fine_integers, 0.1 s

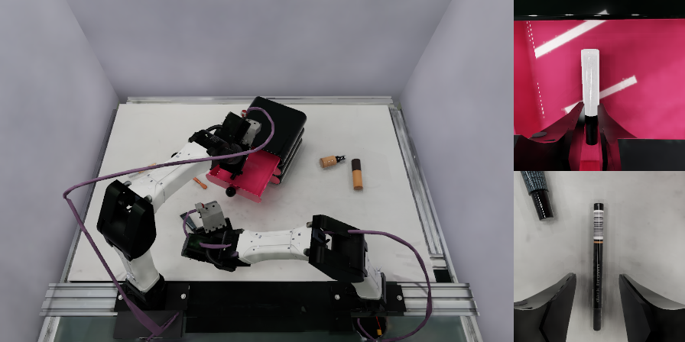R 151 125 45, 61 24 -75, 37 -93 1, 40. L 353 69 150, 46 -23 -86, -46 -89 0, 14. Camera -147 7 965, 51 0 -86, 0 -100 0
15086,12499,4544,-27783,-5300,-10462,4039,35345,6914,14964,28338,-6874,7861,1398

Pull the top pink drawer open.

15090,12297,3372,-27863,-5359,-10430,3970,35248,6913,15163,28374,-6813,7801,0
